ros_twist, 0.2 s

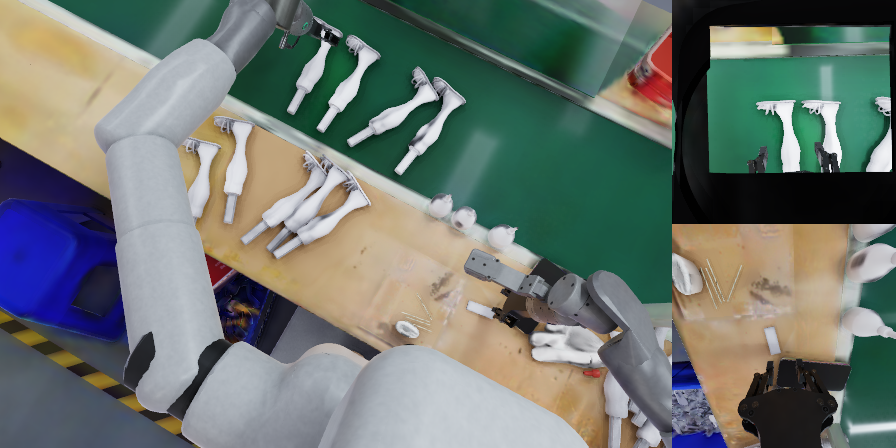R 299 -153 78, 0 10 -100, 100 -2 0, 33. L 605 437 113, 43 3 -90, 7 -100 0, 72. Camera 117 114 962, 18 10 -98, 49 -87 0

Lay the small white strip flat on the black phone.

right_twist: {linear: {x: -0.021, y: 0.008, z: -0.017}, angular: {x: -0.13, y: 0.00, z: 0.20}}
right_gripper: {position: 0.032}
left_twist: {linear: {x: 0.001, y: 0.000, z: 0.002}, angular: {x: 0.00, y: 0.00, z: 0.00}}
left_gripper: {position: 0.072}
